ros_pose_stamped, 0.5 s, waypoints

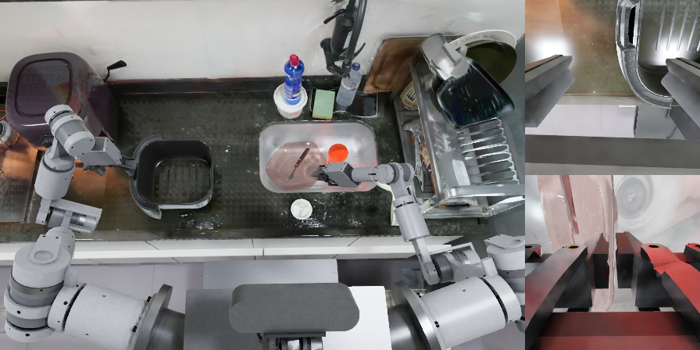R 469 -173 -71, 29 45 -85, -47 -70 -53, 5. L 392 468 205, -1 -1 -100, -1 -100 1, 74. Camera -14 37 1298, 34 0 -94, -1 -100 0
right_pose: {position: {x: 0.4694, y: -0.1727, z: -0.0706}, orientation: {x: -0.920, y: 0.277, z: -0.078, w: 0.267}}
right_gripper: {position: 0.0052}
left_pose: {position: {x: 0.3918, y: 0.4676, z: 0.2050}, orientation: {x: 1.000, y: -0.005, z: -0.003, w: 0.005}}
left_gripper: {position: 0.0739}

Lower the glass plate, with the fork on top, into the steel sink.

right_pose: {position: {x: 0.4703, y: -0.1708, z: -0.0691}, orientation: {x: -0.919, y: 0.276, z: -0.078, w: 0.269}}
right_gripper: {position: 0.0600}
left_pose: {position: {x: 0.3918, y: 0.4676, z: 0.2050}, orientation: {x: 1.000, y: -0.005, z: -0.003, w: 0.006}}
